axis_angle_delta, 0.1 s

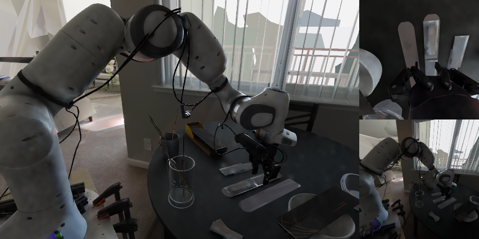R 670 -141 47, -1 -1 -100, 26 97 -1, 60. Camera 52 -504 562, 51 76 -39, 83 -56 1

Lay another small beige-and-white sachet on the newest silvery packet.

position: -3.8 -1.5 0.6; rotation: 0.10 -0.08 -0.99 7.3; gripper: 6.0
